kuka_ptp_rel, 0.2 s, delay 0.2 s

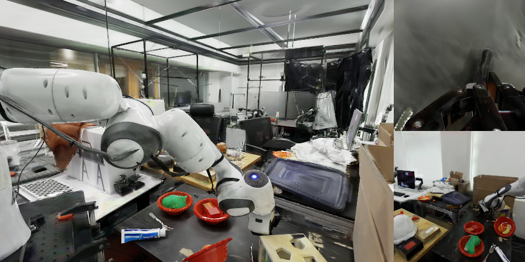R joints -24 90 17 -54 14 166 66, 783 -179 27, 47 16 -87, 85 -34 40, 13. Camera 168 -564 577, 56 80 -20, 82 -57 0

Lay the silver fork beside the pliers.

PTP_REL {A1 0.37, A2 0.22, A3 -0.34, A4 0.67, A5 0.12, A6 -0.11, A7 0.60}
GRIP(28.5)
